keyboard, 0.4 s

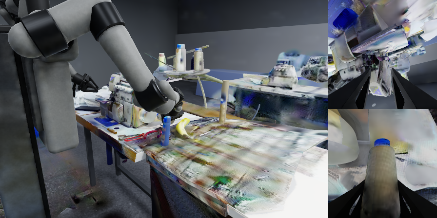R 18 358 1028, -29 71 64, 82 -16 55, 50. L -386 221 1168, 74 57 35, -22 -29 93, 39. Camera 388, 0 28 96, 100 0 0

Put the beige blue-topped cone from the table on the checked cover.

R> d1 r7 w1 i1 q1 j3 x11
